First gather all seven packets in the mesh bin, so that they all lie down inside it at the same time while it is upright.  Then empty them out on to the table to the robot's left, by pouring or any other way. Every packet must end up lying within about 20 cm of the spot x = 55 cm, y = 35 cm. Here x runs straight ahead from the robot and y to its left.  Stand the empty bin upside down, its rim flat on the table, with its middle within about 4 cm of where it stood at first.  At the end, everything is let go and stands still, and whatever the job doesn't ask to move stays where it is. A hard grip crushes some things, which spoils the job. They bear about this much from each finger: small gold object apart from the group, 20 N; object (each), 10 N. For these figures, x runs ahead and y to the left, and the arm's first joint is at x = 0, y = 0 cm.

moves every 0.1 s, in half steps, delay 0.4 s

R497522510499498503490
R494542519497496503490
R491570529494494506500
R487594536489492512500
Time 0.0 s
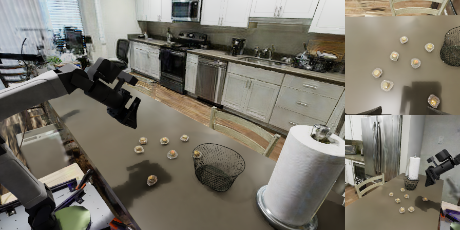C529 R468589393554569548566500425074

R488600538488490513500
R496578531491494510500
R499582532489494510500
R499590532489494512500
R496600536488492513500
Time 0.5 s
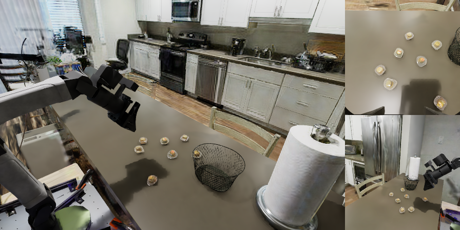C529 R466596397550571549570501428064

R495592527488494513500
R496582525489496510500
R499570520493496509500
R499566520494496506500
R496566514493498509500
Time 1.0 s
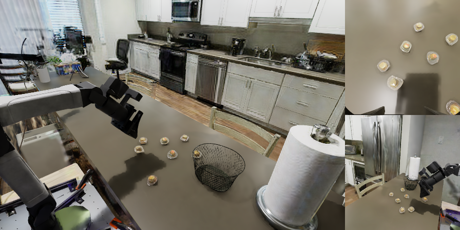C529 R465611404543577547574501432064

R494560513492498507500
R495554510494498506500
R494550506494498506500
R493550505493498509500
R493552505493498509500
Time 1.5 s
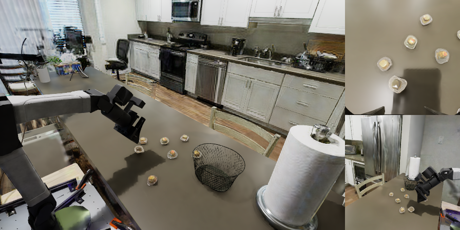C529 R465618407541578547575501434064

R491554505493498509500
R490550501493498509500
R489544500492498507500
R489538500492498507500
R489538498492498507500
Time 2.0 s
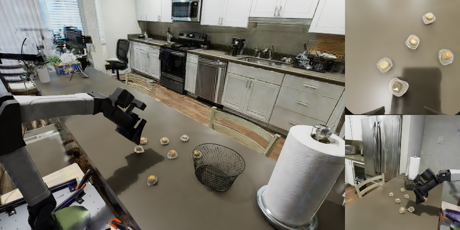C529 R466621409541578547575501434064

R489538498492500507500
R490538495492500507500
R490534495492500507500
R494520496496500506500
R497506499
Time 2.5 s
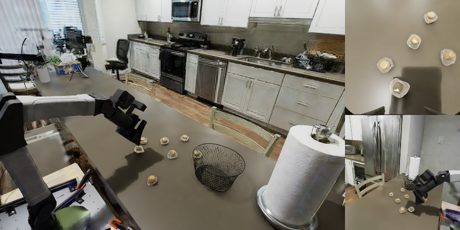C529 R466623410540578547576501435064

hold
hold
R507522513
R513540525
R518552534
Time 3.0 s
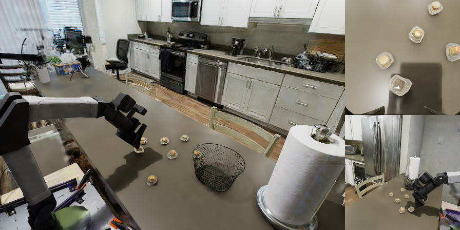C529 R465627409538581545576501435064

R514540527
R515528524
R519516525504500494500
R521516524504500494500
R518520521
R515516518
